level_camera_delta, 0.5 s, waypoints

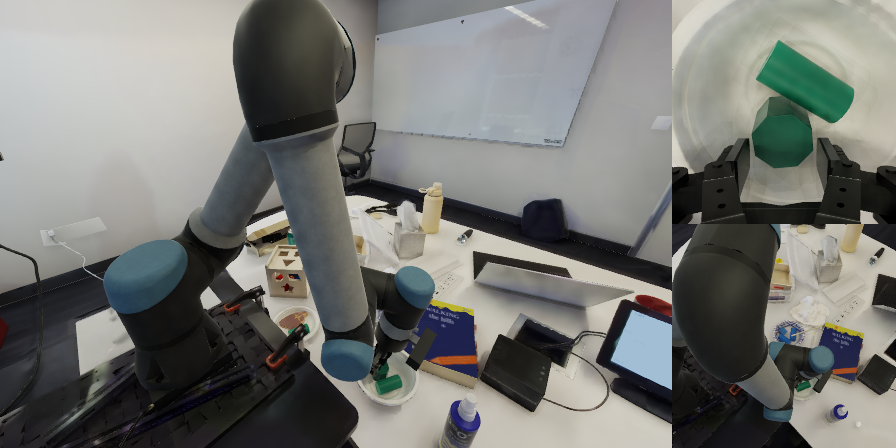R 98 604 425, -16 98 13, -62 0 -78, 43. Camera 663, -1 45 89, 100 2 0

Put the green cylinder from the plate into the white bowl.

R500460500500500500516
